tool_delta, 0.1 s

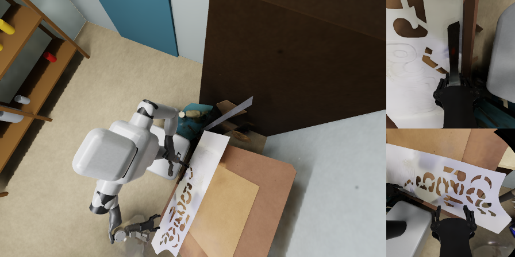R -253 1141 -488, 80 60 0, -2 2 -100, 72. L -60 1311 -110, 52 75 -40, -68 65 34, 32. Camera 1492, 0 99 17, 100 0 0

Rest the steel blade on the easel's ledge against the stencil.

L498500503502499499468
